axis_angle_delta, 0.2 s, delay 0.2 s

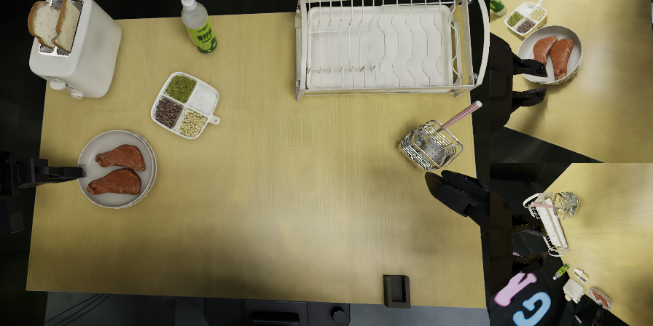R 348 -289 270, 62 44 -64, -10 86 49, 41. L 360 528 56, 4 -22 -97, -17 96 -22, 27. Camera 300 1 854, 12 9 -99, 1 -100 -9

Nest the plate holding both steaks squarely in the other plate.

right position: 0.0 0.0 0.0; rotation: 0.85 -0.01 -0.53 0.1; gripper: 4.1
left position: -0.1 0.6 3.1; rotation: 0.32 -0.87 0.38 0.1; gripper: 2.8
